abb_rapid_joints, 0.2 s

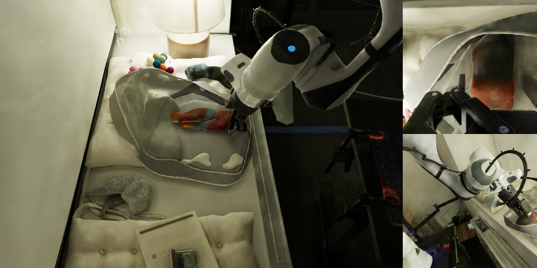R joints -11 16 6 -131 -52 160 35, 580 -53 100, 28 -26 -92, -7 95 -29, 72. Camera 582 513 744, 8 -62 -78, -99 -13 0
MoveAbsJ [-10.8,16.3,5.7,-131.5,-52.3,159.8,35.0], vmax, fine, tool0;
g_MoveTo 72.0;

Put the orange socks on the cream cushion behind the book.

MoveAbsJ [-10.3,18.9,4.8,-129.2,-54.2,160.2,36.6], vmax, fine, tool0;
g_MoveTo 67.9;
